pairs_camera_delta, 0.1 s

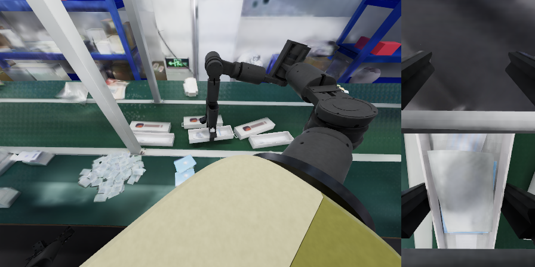R 50 4 724, 1 66 75, -14 -74 66, 67. L -654 474 628, -48 5 87, 73 -54 43, 78. Base. Head -42 49. Camera 609, 0 -66 -75

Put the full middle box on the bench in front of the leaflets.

R: position x=+1 y=-7 z=-9 rotation rx=+0.1 ry=-0.2 rz=-0.2 grip=-5 | L: position x=+0 y=+0 z=+0 rotation rx=-0.1 ry=+0.0 rz=+0.0 | base forward=+0 left=+0 turn_left=+0.0
